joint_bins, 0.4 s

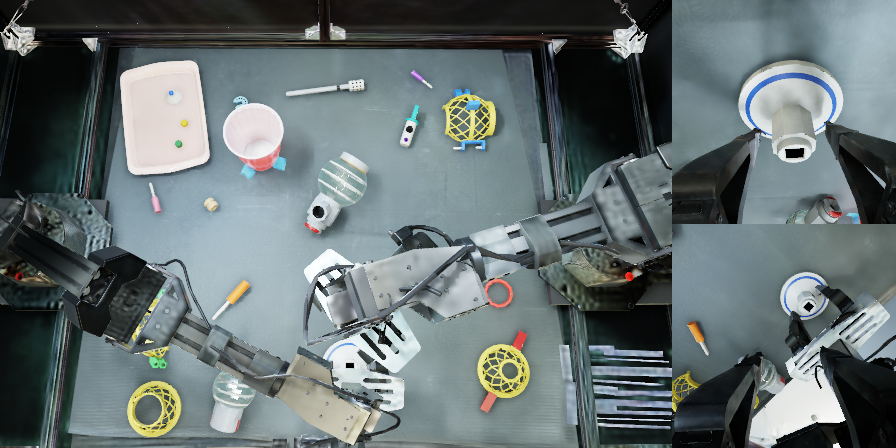R joints 17 16 -22 0 94 158, -142 -40 230, -1 1 -100, -76 -65 0, 42. L joints -26 53 -46 13 89 63, -194 -43 39, 25 -1 -97, 2 100 0, 47. Camera -207 -15 934, 27 -1 -96, 0 -100 1

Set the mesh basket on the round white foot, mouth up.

128 128 128 128 128 128 176 125 133 95 128 157 132 203
